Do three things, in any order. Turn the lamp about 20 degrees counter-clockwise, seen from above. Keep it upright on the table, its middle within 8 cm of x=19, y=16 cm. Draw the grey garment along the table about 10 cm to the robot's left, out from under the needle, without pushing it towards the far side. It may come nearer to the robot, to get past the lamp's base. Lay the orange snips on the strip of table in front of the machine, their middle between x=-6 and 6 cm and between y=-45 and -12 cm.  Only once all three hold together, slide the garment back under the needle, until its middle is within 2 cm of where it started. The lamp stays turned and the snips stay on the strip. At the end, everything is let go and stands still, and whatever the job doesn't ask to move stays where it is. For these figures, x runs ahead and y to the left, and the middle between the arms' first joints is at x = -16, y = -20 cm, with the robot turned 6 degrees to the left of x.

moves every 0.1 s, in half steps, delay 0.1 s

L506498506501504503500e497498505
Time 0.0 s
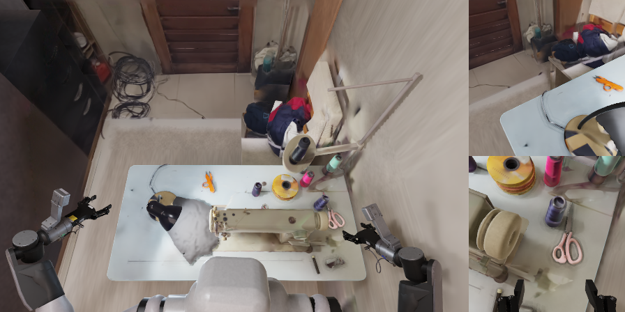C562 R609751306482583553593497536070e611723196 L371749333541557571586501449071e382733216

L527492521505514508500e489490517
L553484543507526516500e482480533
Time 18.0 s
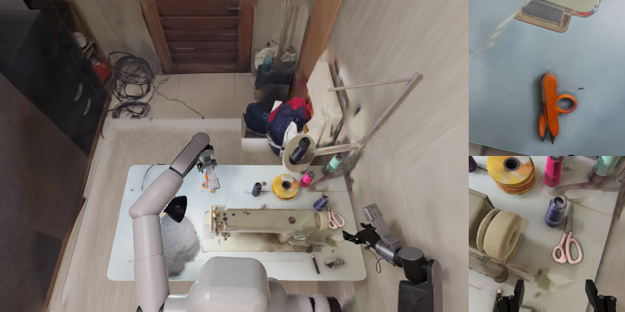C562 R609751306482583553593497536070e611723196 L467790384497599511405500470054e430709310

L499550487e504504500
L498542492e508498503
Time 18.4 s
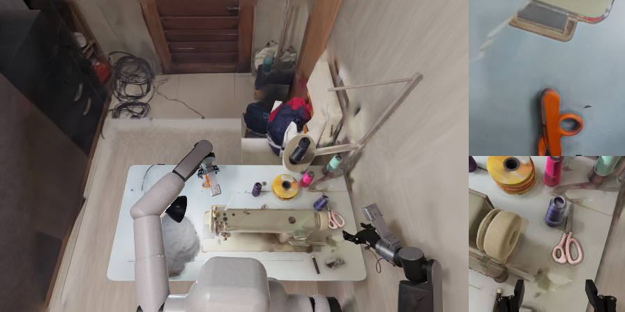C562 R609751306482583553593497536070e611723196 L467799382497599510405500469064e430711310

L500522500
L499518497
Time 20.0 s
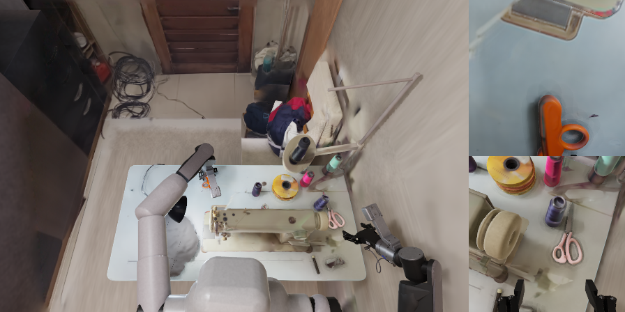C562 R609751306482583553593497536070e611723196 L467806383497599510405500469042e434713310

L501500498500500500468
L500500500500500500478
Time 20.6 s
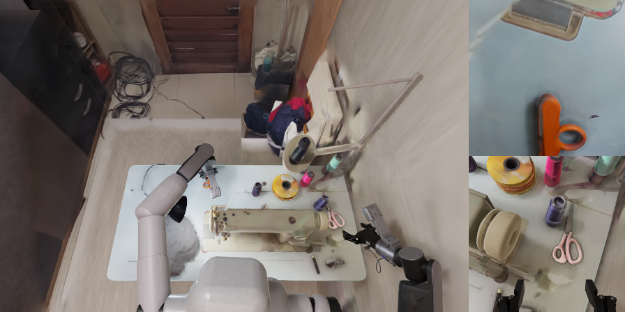C562 R609751306482583553593497536070e611723196 L467805382496600509405499469023e433712310

L502434508
L500476507
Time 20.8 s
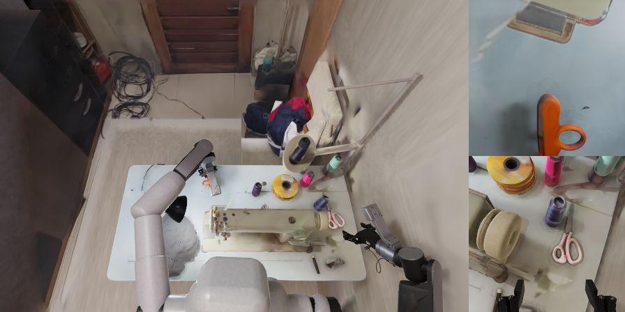C562 R609751306482583553593497536070e611723196 L467797382496600509405499469023e431708310

hold
hold
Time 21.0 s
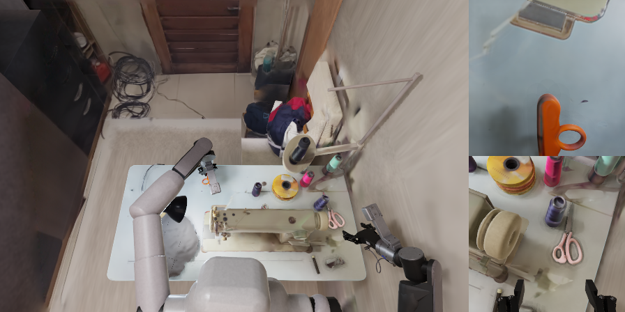C562 R609751306482583553593497536070e611723196 L467796383497599510405500469023e431707310

L515474495503506492490
L529448495507512485490
L540416492510516480490
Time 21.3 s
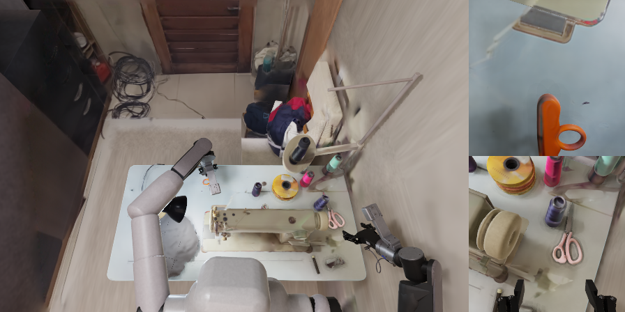C562 R609751306482583553593497536070e611723196 L469793382500599511404503472023e428705310

L547402485511520479490
L548394476513524480490
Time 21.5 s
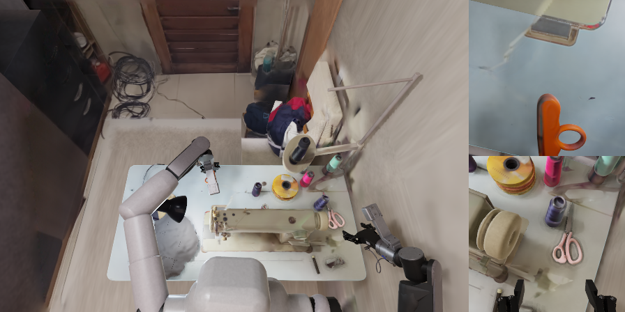C562 R609751306482583553593497536070e611723196 L473785380508599514403511478023e424701308

L543396468512526484490e455440474
L536398457512528489490e459440472
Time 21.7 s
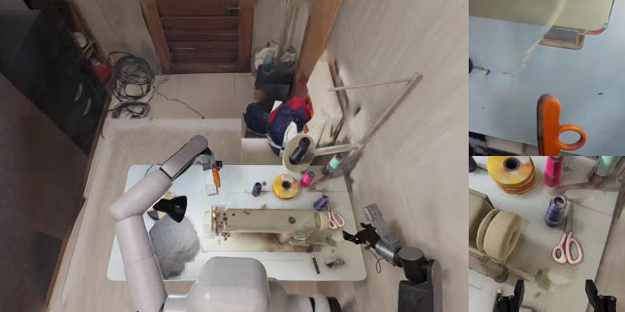C562 R609751306482583553593497536070e611723196 L478775378516597517403518487023e419696306

L529400450513528491490
L521400447514530497490
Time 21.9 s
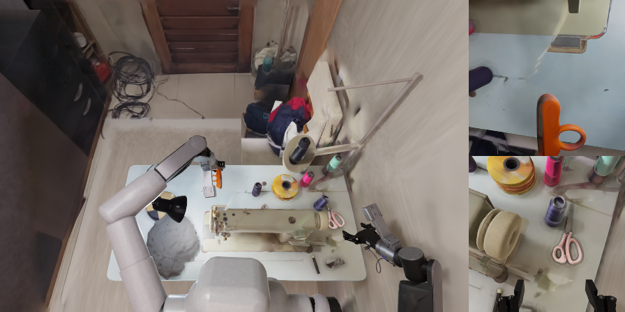C562 R609751306482583553593497536070e611723196 L482765373521596518402522498023e415690303

L516400448515534502490
L523400451518534502490
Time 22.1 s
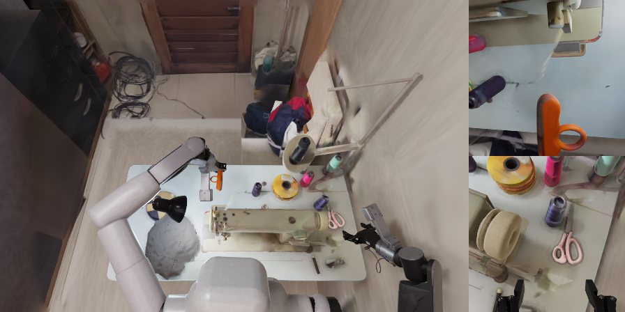C562 R609751306482583553593497536070e611723196 L484755367524595520403522510023e411686300

L531400454520532498490
L546410446517530492490
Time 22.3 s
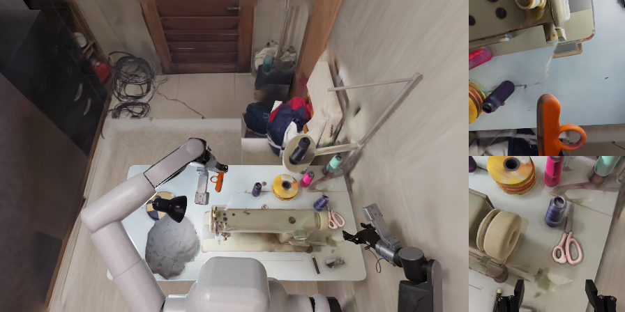C562 R609751306482583553593497536070e611723196 L486746362526594523405521523023e408682297

L557420439515530488490
L553442441511526490490
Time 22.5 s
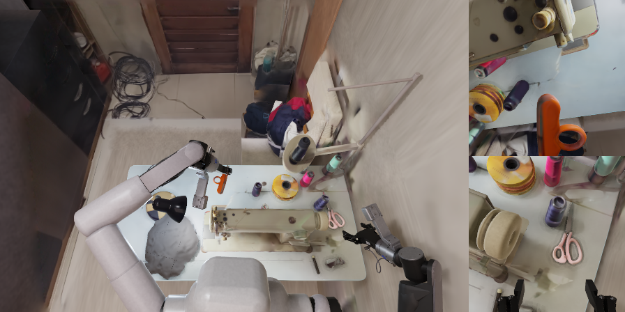C562 R609751306482583553593497536070e611723196 L491737356532592524409523534023e406680294

L546456446508522491490
L542464448506520490490
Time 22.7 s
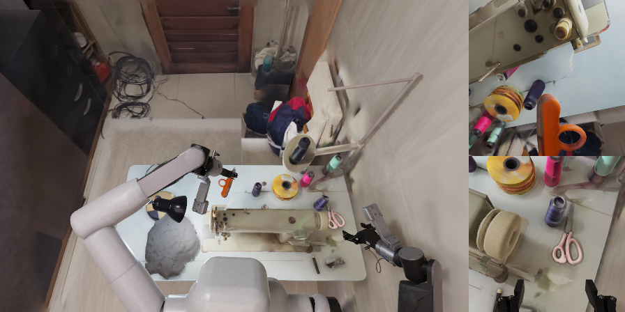C562 R609751306482583553593497536070e611723196 L497732350537590524413524543023e405678293

L525476468504512493490
L522482464504514493490
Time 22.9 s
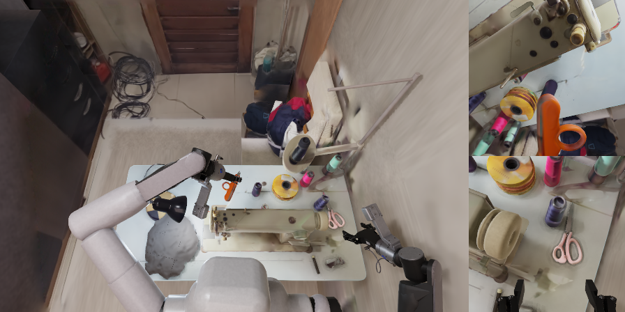C562 R609751306482583553593497536070e611723196 L500729346541588524417526548023e404678292

L531480451505518492490
L538476439505522492490e492492490
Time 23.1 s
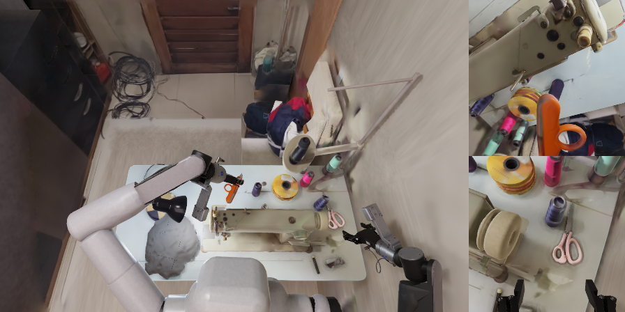C562 R609751306482583553593497536070e611723196 L503727342545587523420527553023e404678292

L523484463503514495490e497490493
L517488461504514498490
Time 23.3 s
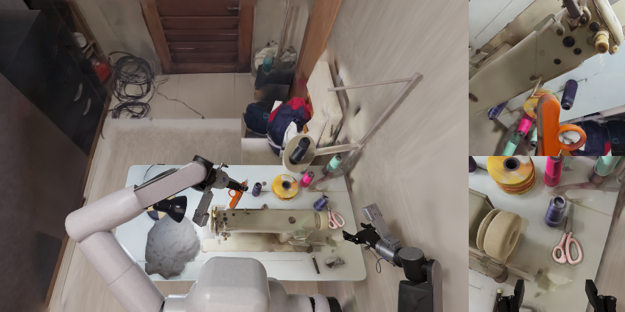C562 R609751306482583553593497536070e611723196 L506725337549585521425529559023e403678291

L523490444505518496490
L532488430506524494490
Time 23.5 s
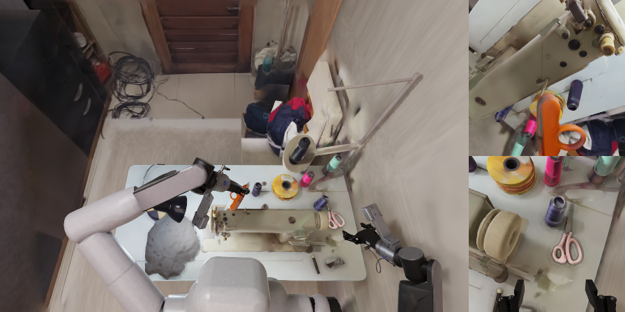C562 R609751306482583553593497536070e611723196 L508724332550584519428529563023e403678290

L518492459503514495490
L515500457502514497490
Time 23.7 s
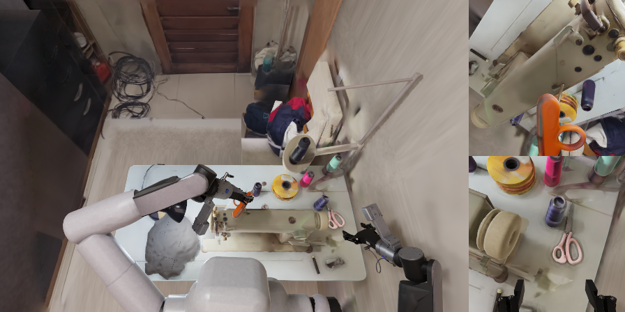C562 R609751306482583553593497536070e611723196 L511723326553583517433529569023e402678290

L517502442505520496490
L522504427507526497490
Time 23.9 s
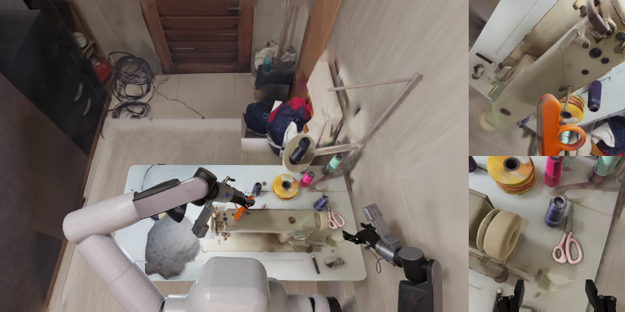C562 R609751306482583553593497536070e611723196 L512723322555582515437529572023e401679290

L517514428506526499490
L511522429506526501490
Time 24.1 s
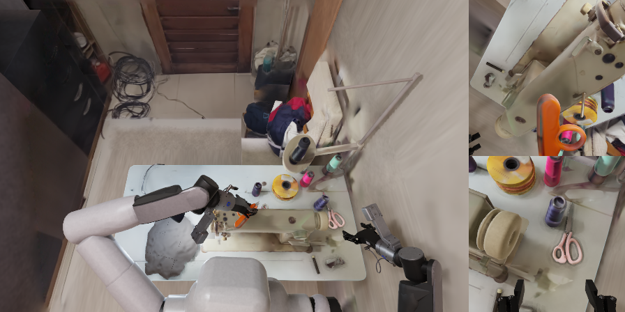C562 R609751306482583553593497536070e611723196 L514724315557581512445527579023e401680290

L508524434505524503490
L506532438504524505490
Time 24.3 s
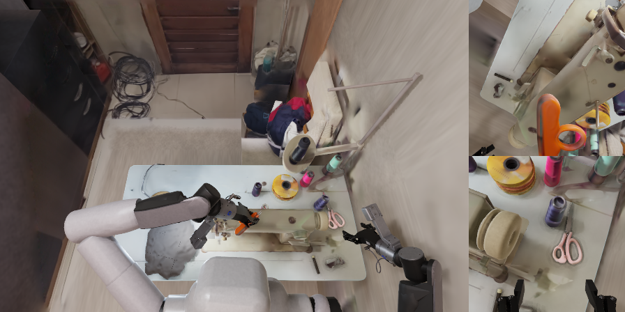C562 R609751306482583553593497536070e611723196 L515726308557582509452525584023e401681290

L502544440504526505490
L499546441503526507490
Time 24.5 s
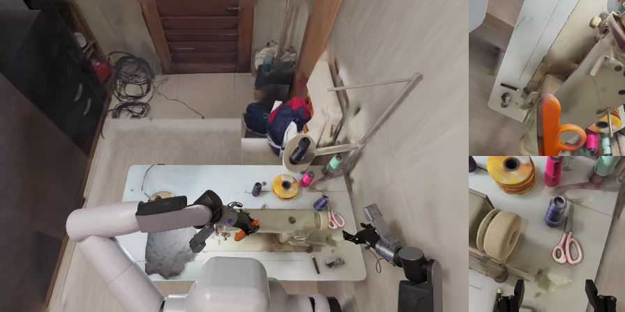C562 R609751306482583553593497536070e611723196 L516729303556582506458522588023e401683291

L497552448502524508490e510508511
L495560455503522511490e513506513
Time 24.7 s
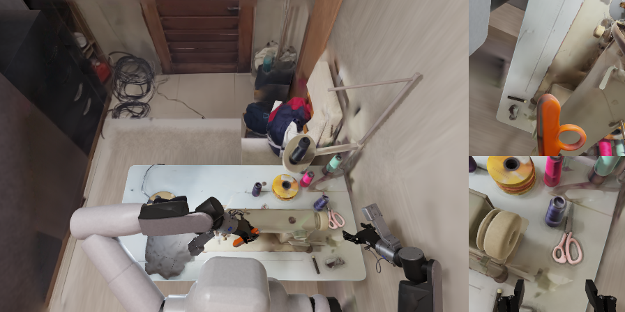C562 R609751306482583553593497536070e611723196 L515734297555584502466520592023e401685293

L491566457503522514490
L490568463501522513490
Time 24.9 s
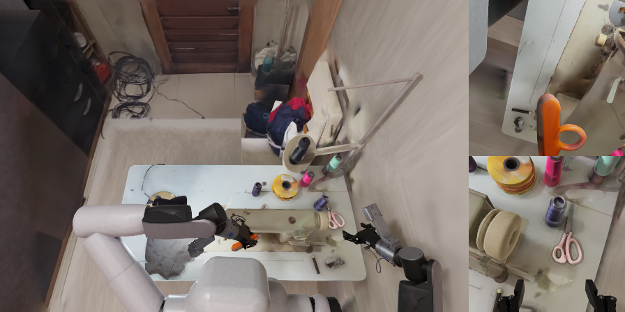C562 R609751306482583553593497536070e611723196 L515740294551586500472517594023e403686294

L489572469501520513490
L490574470500518514490e523510519
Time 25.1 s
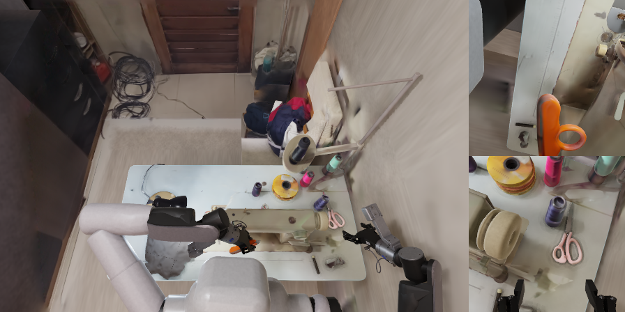C562 R609751306482583553593497536070e611723196 L513747291547588498478514597023e405688296

L493546477499512509490e516490508
L492546486501510510490
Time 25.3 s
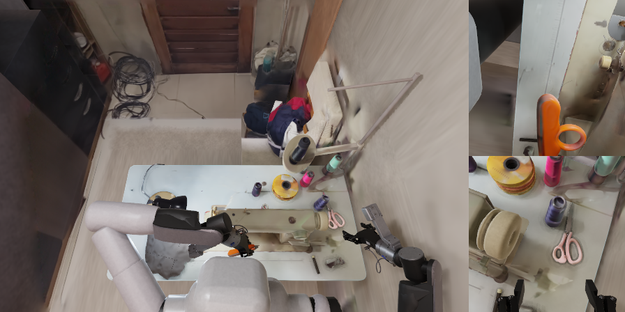C562 R609751306482583553593497536070e611723196 L513753288543590495483514598023e406689298

L489560491504514512490
L487576483500516514490
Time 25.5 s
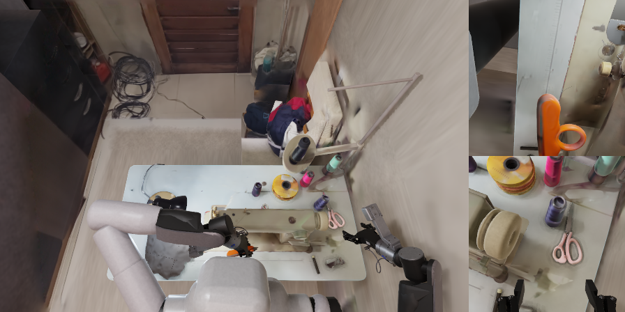C562 R609751306482583553593497536070e611723196 L512758288540591495486511598023e408690299

L493548484497510508490e522488509
L495546485499510509490e527476510
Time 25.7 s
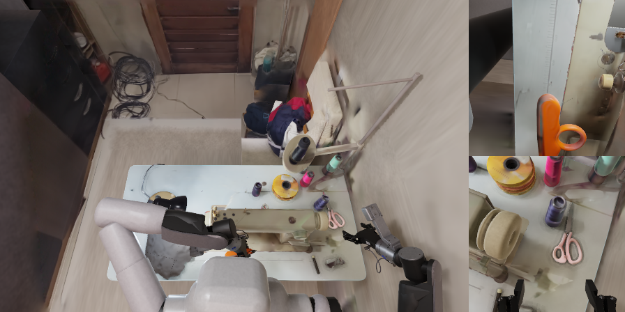C562 R609751306482583553593497536070e611723196 L511765286536593493491511599023e411692301

L488560497506512513490
L489574488503514514490
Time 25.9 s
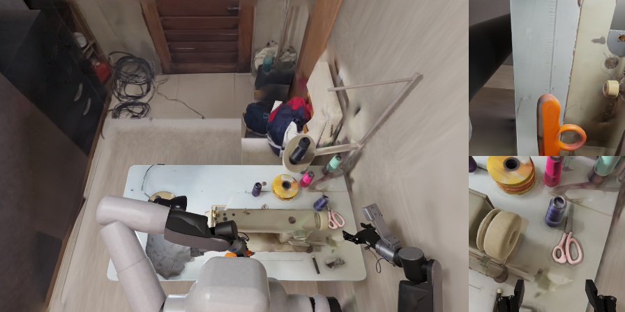C562 R609751306482583553593497536070e611723196 L510769286533594494494509599023e413690302

L491548487499510509490e533486511
L494548487501510510490e540474511
